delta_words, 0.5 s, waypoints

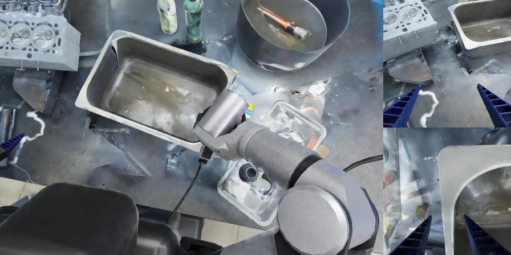R 68 741 188, 5 99 14, -93 -1 36, 58. L -568 657 170, 43 57 70, 85 2 -53, 103. Camera 874, -2 97 24, 100 2 0

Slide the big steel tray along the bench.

R down 15 away 1 tipnear 1 close 5
